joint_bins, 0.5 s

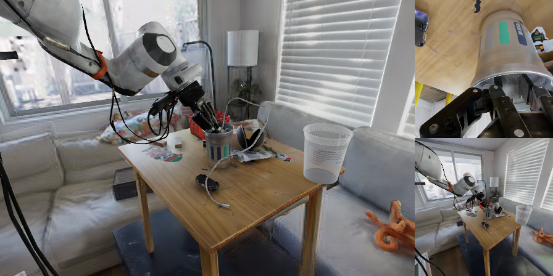R joints 0 3 10 -114 -38 125 88, 626 4 109, 30 -45 -84, 84 55 1, 27. Camera 147 -463 367, 63 67 -38, 72 -69 -3

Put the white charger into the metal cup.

129 124 129 124 128 128 129 0
